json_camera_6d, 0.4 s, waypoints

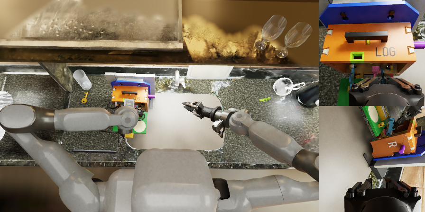R 129 -4 1115, -71 -24 66, -37 -67 -64, 27. L -120 15 1117, 2 -15 99, 100 6 -1, 6. Camera 1217, 1 -33 -94
{"right": {"position": [0.129, -0.004, 1.115], "rotation": [-0.601, 0.701, -0.384, -0.373, -0.671, -0.641], "gripper": 0.027}, "left": {"position": [-0.120, 0.015, 1.117], "rotation": [0.055, -0.988, -0.146, 0.998, 0.057, -0.007], "gripper": 0.006}}

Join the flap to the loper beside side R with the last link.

{"right": {"position": [0.129, -0.004, 1.115], "rotation": [-0.603, 0.699, -0.385, -0.372, -0.672, -0.640], "gripper": 0.028}, "left": {"position": [-0.122, 0.013, 1.124], "rotation": [0.044, -0.989, -0.141, 0.999, 0.045, 0.003], "gripper": 0.000}}
